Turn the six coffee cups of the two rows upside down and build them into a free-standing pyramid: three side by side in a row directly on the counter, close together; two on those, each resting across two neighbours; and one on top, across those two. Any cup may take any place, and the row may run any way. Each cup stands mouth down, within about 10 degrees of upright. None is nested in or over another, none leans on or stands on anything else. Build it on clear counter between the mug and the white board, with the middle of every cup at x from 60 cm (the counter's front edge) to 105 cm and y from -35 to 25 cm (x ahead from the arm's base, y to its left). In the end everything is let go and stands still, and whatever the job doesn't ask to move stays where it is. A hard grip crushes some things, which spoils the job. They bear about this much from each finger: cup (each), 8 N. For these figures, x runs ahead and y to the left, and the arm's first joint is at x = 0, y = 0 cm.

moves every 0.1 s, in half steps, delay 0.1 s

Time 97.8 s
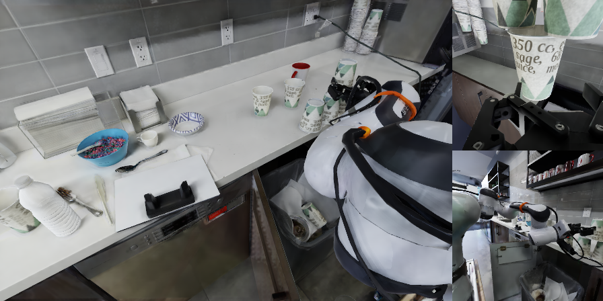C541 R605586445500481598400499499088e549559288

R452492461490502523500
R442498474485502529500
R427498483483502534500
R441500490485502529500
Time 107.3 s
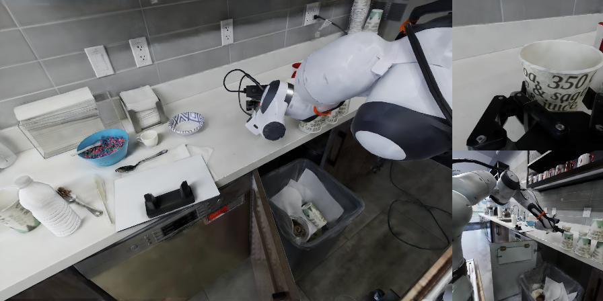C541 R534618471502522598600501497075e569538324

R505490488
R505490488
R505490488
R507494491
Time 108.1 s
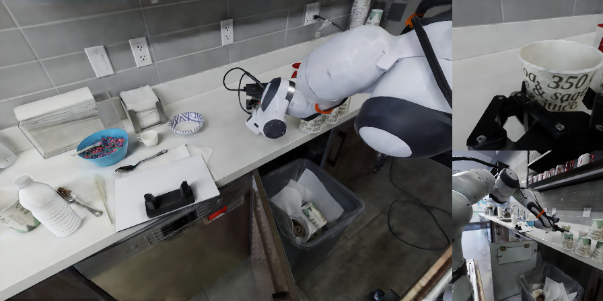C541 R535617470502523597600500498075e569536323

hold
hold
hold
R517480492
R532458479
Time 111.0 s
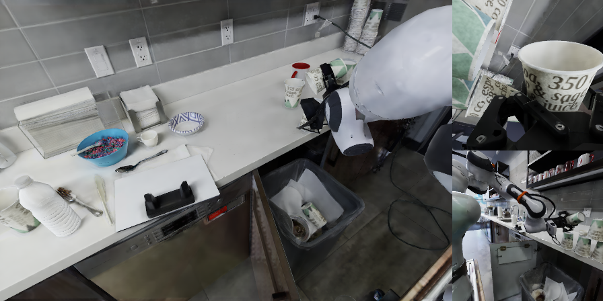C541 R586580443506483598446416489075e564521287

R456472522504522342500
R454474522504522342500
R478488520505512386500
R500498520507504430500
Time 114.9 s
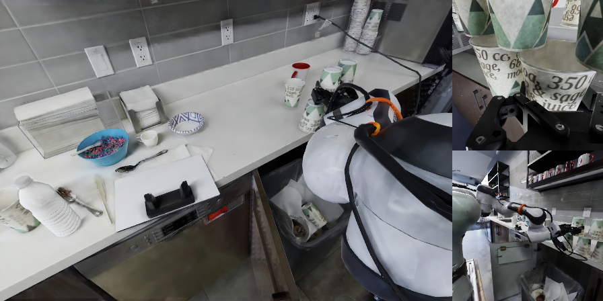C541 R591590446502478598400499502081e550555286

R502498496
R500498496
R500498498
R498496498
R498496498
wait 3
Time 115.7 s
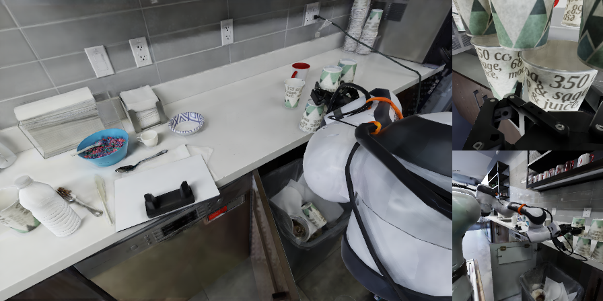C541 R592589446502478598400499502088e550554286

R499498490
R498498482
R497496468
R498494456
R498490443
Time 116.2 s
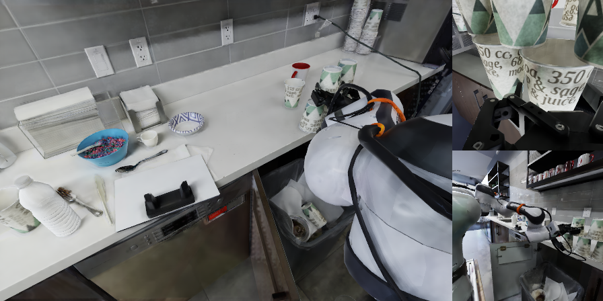C541 R592590443502479598400499502088e550554283

R496486435
R495482431502498518500
R493478429502494536500
R485472432503492551500
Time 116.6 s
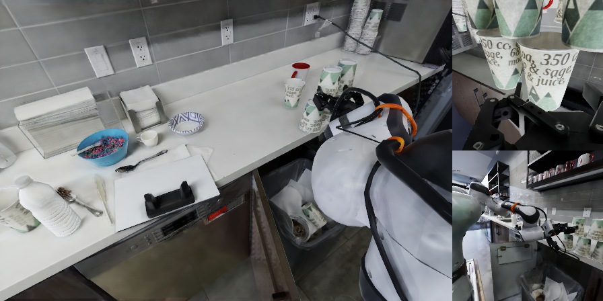C541 R590589434501480598400496500088e550551274

R478468436505492555500
R465462450504492559500
R455460465504492559500
R447462491504492561500
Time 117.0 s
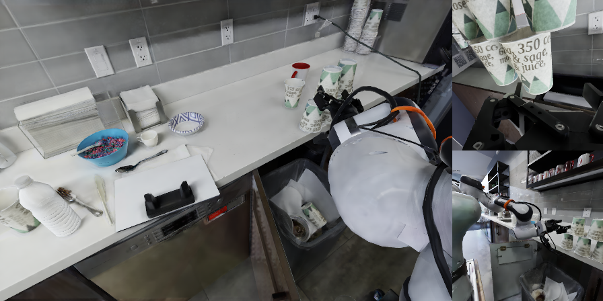C541 R585586425500480598404471494088e553543266

R445466511504492561500
R447472529500500556500
R445476545497508554500
R446482555493516550500
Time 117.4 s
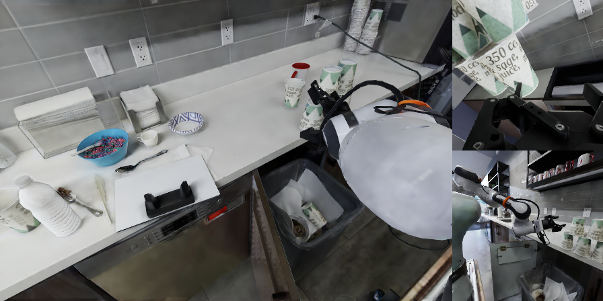C541 R577583424501481598416447491088e557535264

R449490565487522549500
R453496572486526545500
R454500576486526543500
R454506578486526543500
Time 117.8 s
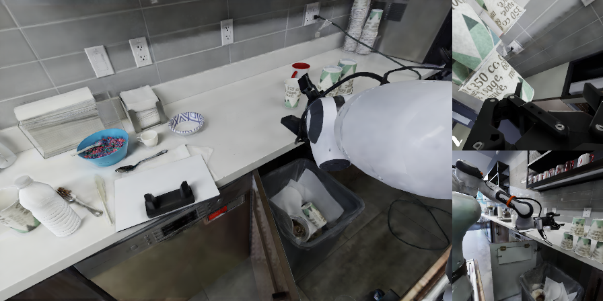C541 R570581430514487598431428500088e559529270

R454516578486526543500
R454524578488526543500
R454530578488526543500
R456536578490526545500
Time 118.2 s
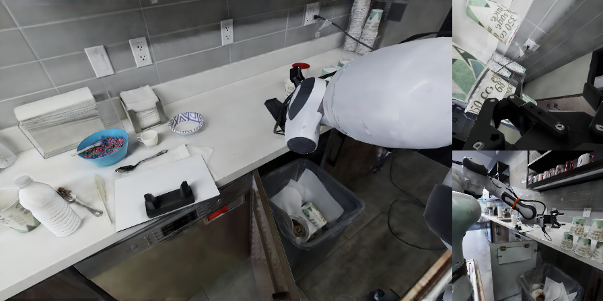C541 R566582439530495595449415512088e560525280

R456540576492526545500
R460542576494526544500
R465544573496528544500e516510604
R469548567498530544500e518516602
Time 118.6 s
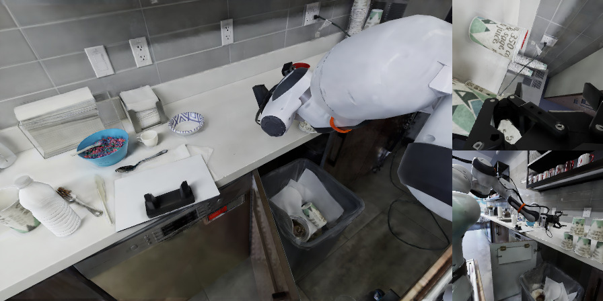C541 R562586448542506591472406520088e562525292

R474550562498530544500
R479548552498532544500
R482548542500534542500
R483544528523532569500
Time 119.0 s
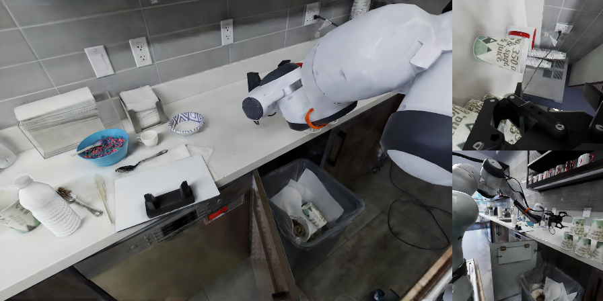C541 R561589456553516583497402521088e564526303

R482542516549532591500e497530534
R485540509572534610500e488532517
R487544505583536619500
R488546503586536625500
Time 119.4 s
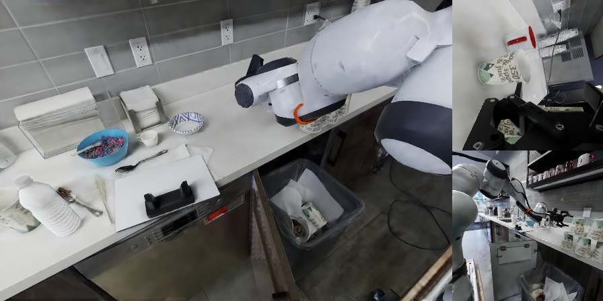C541 R560589459557522579542409495088e565527307

R487544505590538625500
R485540507592536624500
R481540506592534624500
R486568519568522587500e467568509
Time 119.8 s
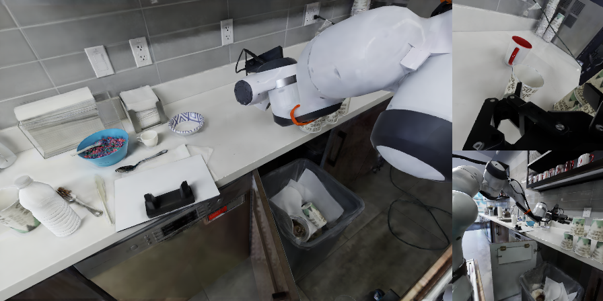C541 R561590458558524578579463452088e564529307

R493594527541512550500e473576528
R497598530520504524500
R500610540509500511500
R499610546505498507500
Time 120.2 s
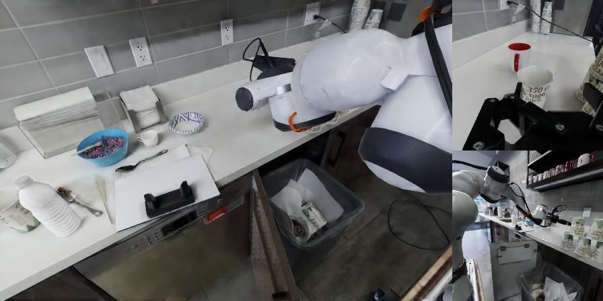C541 R562595460559523578580496441088e562533307

R497608548504498504500
R495604546504498504500
R494596542504498504500
R489584533501498506500
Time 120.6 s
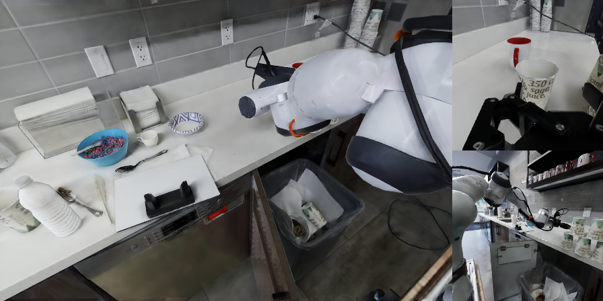C541 R565604464559522578580497440088e561539312

R489578529501498506500
R489574527499498506500
R491574525499498506500
R493576525499498506500
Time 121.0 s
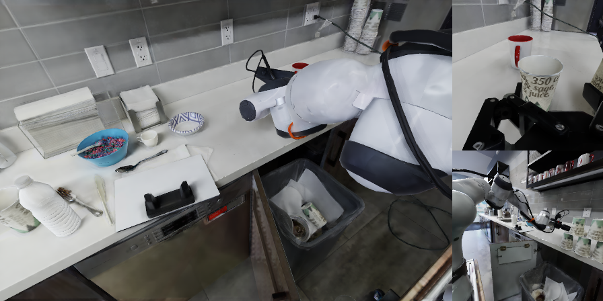C541 R565607467559521578580498440088e561543314

R494576523499498506500
R494578523499498506500
R494576522499498506500
R492572519499498506500
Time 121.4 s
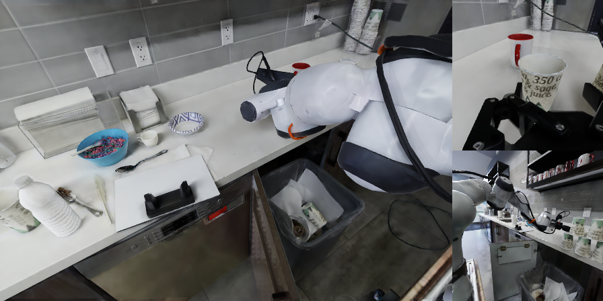C541 R566609469559521578580498440088e561545316

R490568515499498506500
R489566513499498508500
R489564511499498508500
R489564511499498508500
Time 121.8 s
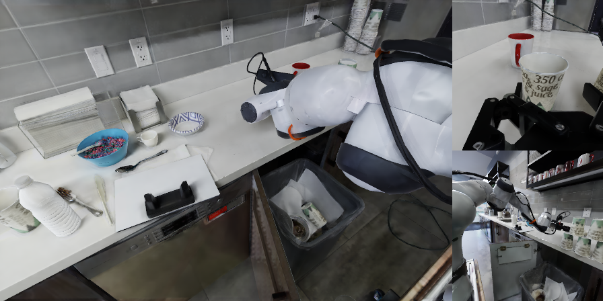C541 R566609469559521578580498440088e561546317

R489564509499498506500
R493556509
R497542508
R497522506
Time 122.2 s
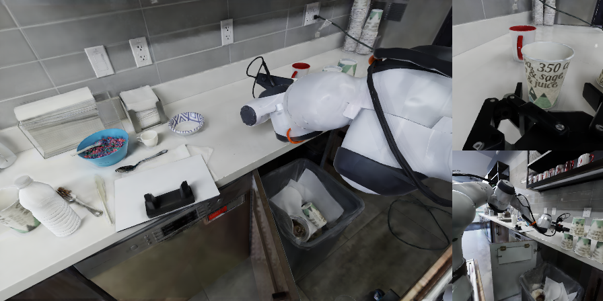C541 R565616470558523578581500441088e561549318

R498506502
R498494500
R500490498
R502490496
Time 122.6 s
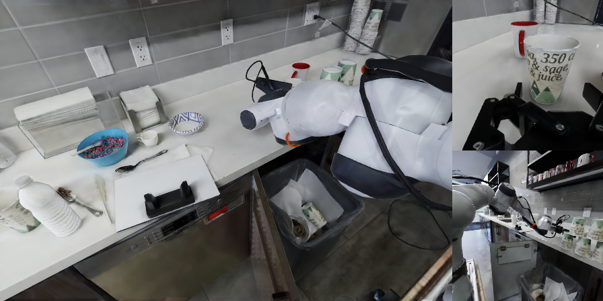C541 R565618471557522579581500441088e561552319

R504492496
R504494496
R505496494
R503496494
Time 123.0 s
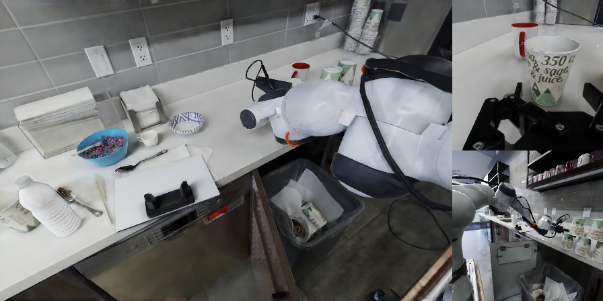C541 R565618471557522579581500441088e561552319

R503498494
R503498494
R503500494
R505502494
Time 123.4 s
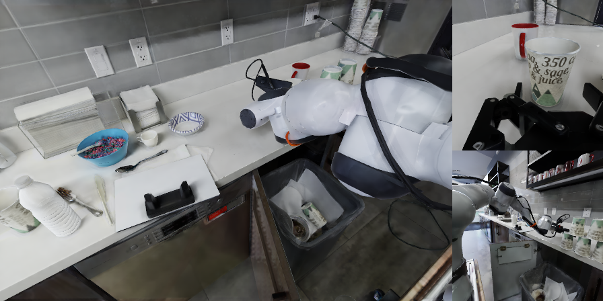C541 R564617472557522579581501441088e561552319

R505502494
R503502494
R501502494
R498502496
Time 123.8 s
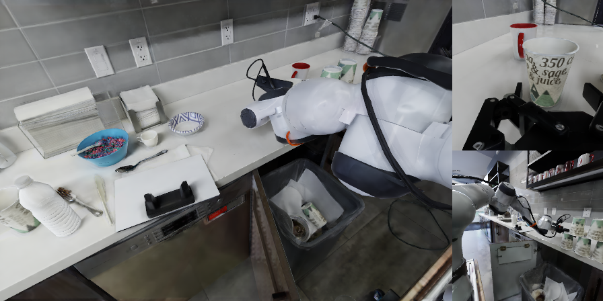C541 R565617471558522579581500441088e561551319

R496500496
hold
hold
hold
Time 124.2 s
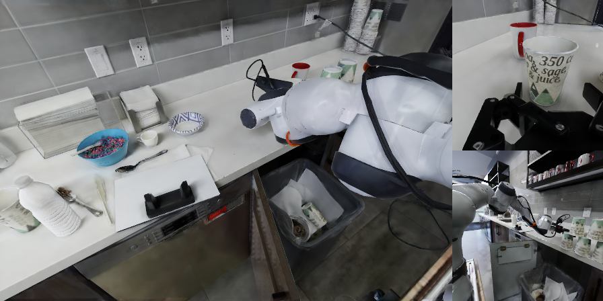C541 R565617471558522579581500441088e561551319

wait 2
R512508517
R523514532
R534520548
R536524560
R532524567
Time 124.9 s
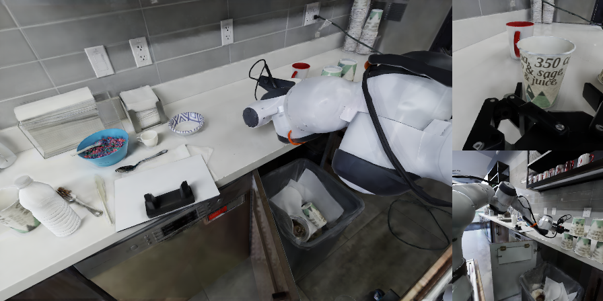C541 R569618472559523578580500440088e562551321

R523522569
R512522561502494498500
R505520555502494498500
R497518546502494498500
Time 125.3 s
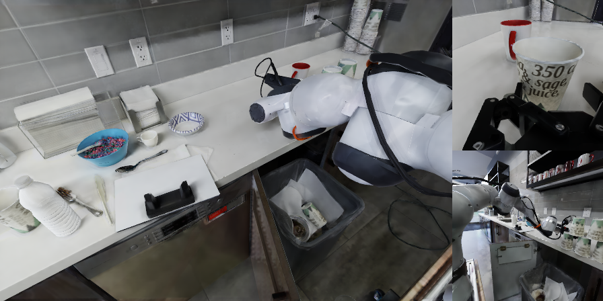C541 R575620478559525577579500439088e565553326

R496518538504496498500
R493516531504496498500
R491516527504496498500
R491516525
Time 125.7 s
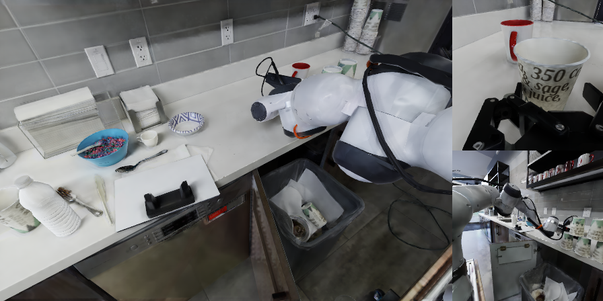C541 R576620481559525577580500440088e566554328

R491516525
R492516523502496498487
R494516523502496498487
R492514521502496498489
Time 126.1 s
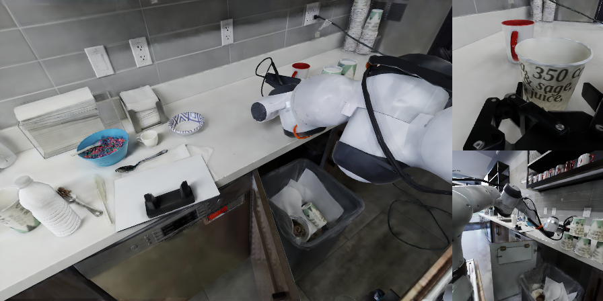C541 R576621482558524578580500440081e567555329

R490510515
R491504509
R492498503
R496494502
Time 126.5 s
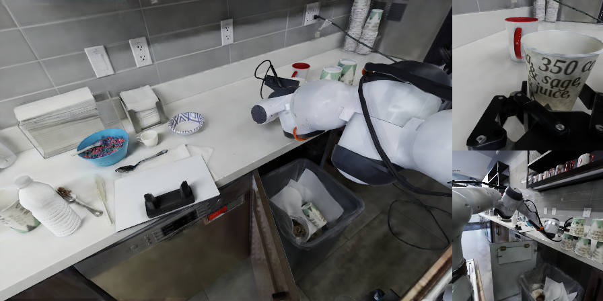C541 R575623484557523579581499441075e567558330

R500492500
R502494498
R504496496
R502498496
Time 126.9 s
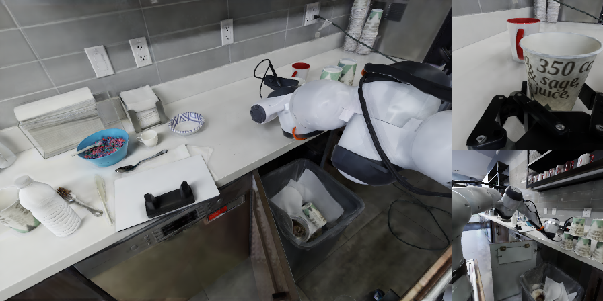C541 R574622484557523579581500441075e568558331

R502476496
R502456496
R501458494
R499470490
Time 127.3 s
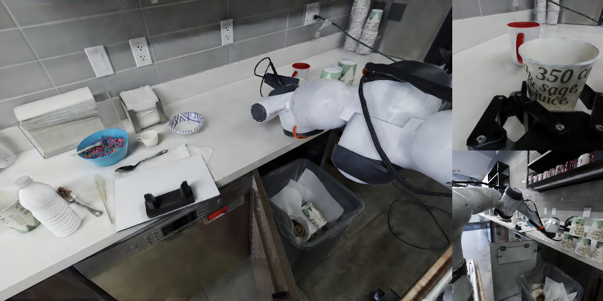C541 R575620485557522579581500442075e568558331

R499484486
R500494484
R502498484
R502498484
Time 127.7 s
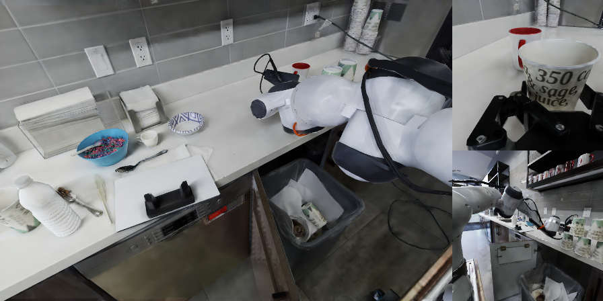C541 R574617486557522579581500442075e568556330

R503498486
R503498490
R502500496
hold
